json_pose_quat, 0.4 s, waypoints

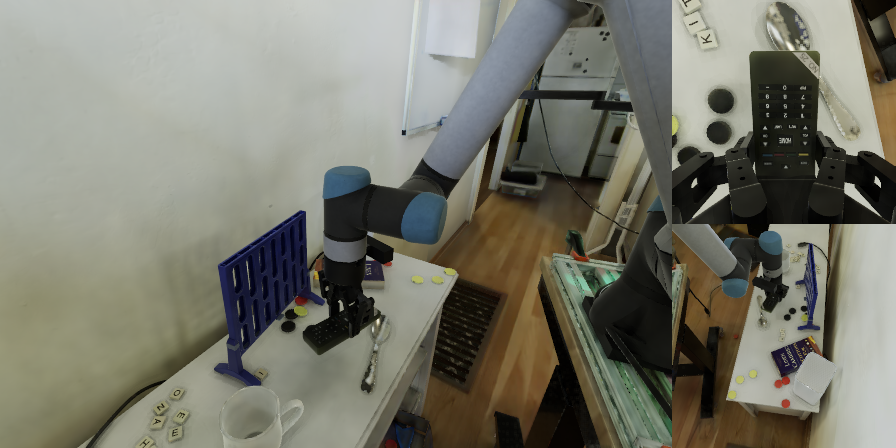R 483 72 84, -1 0 -100, -86 51 1, 50. Camera 323 548 525, 32 -85 -42, -93 -36 1
{"arm": {"position": [0.483, 0.072, 0.084], "rotation": [0.004, 0.496, -0.868, -0.003], "gripper": 0.050}}

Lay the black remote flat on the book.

{"arm": {"position": [0.447, -0.061, 0.173], "rotation": [0.004, 0.303, -0.953, -0.003], "gripper": 0.009}}
